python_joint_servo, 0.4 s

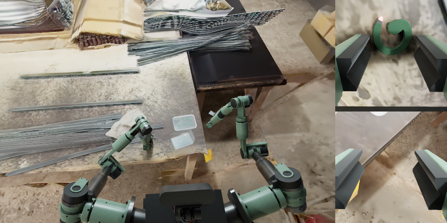R joints 142 -84 -78 -86 21 123 -31, 544 -253 132, 20 22 -95, 73 -68 0, 48. L joints 39 94 -56 -79 -39 110 -129, 460 168 17, -4 -7 -100, 93 -36 -1, 42. Camera -117 48 1321, 55 -1 -84, -6 -100 -2
right.servo_j([2.475, -1.461, -1.361, -1.503, 0.366, 2.147, -0.546])
right.gripper.move(0.048)
left.servo_j([0.689, 1.634, -0.972, -1.372, -0.684, 1.921, -2.254])
left.gripper.move(0.042)

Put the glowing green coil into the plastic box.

left.servo_j([0.693, 1.633, -0.970, -1.367, -0.681, 1.913, -2.249])
left.gripper.move(0.044)
